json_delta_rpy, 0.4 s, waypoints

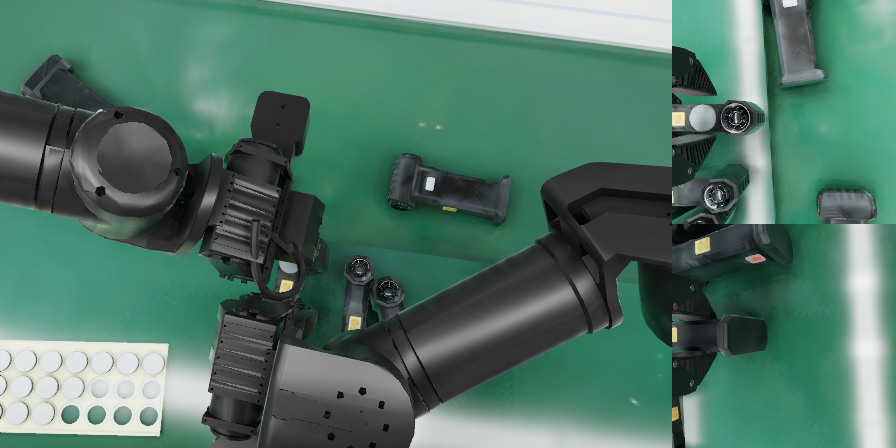R 257 84 66, 34 -2 -94, 7 100 0, 28. L 309 84 94, 0 0 -100, -7 -100 0, 37. Camera 157 6 810, 27 4 -96, 14 -99 0

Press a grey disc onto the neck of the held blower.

{"right": {"position": {"x": 7.9, "y": 1.2, "z": 10.0}, "rotation": {"roll": 0.0, "pitch": 0.1, "yaw": 0.0}, "grip": 0.00}, "left": {"position": {"x": 1.2, "y": 60.8, "z": 30.0}, "rotation": {"roll": -0.1, "pitch": -0.1, "yaw": -0.2}}}
